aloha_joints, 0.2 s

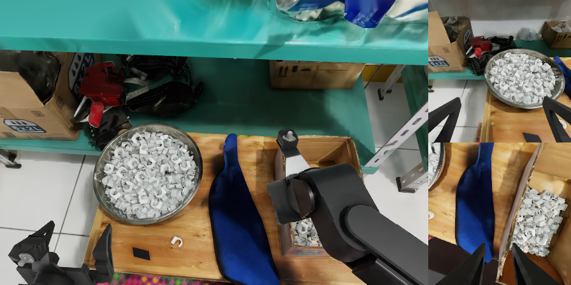R joints -60 29 72 -87 -70 -33 73, 518 -119 156, 21 16 -96, 34 -94 -9, 32. L joints -3 -6 2 113 5 1 -42, 437 238 165, 93 2 -38, 2 -100 -1, 99. Camera 340 -21 711, 46 6 -89, 8 -100 -3
[-0.048, -0.098, 0.032, 1.971, 0.087, 0.019, -0.740, 0.99, -1.045, 0.511, 1.263, -1.513, -1.218, -0.585, 1.266, 0.32]

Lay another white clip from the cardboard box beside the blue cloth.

[-0.048, -0.098, 0.032, 1.971, 0.087, 0.019, -0.740, 0.99, -1.070, 0.558, 1.262, -1.372, -1.278, -0.424, 1.330, 0.36]
